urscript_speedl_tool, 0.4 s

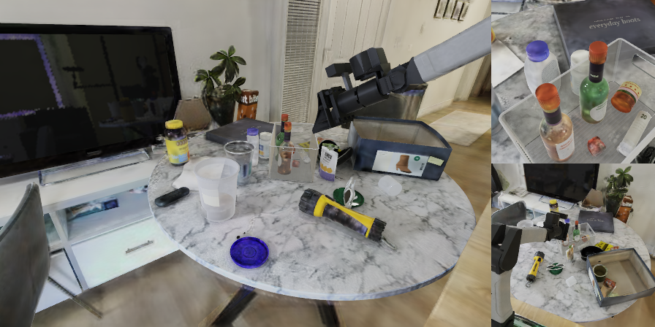R 226 246 695, -56 52 64, 77 4 64, 55. Camera 433, 0 46 89, 100 0 0

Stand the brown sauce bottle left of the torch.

speedl(in_tool([0.006, -0.006, 0.027, 0.09, 0.00, -0.12]), a=5)
rq_move(62)
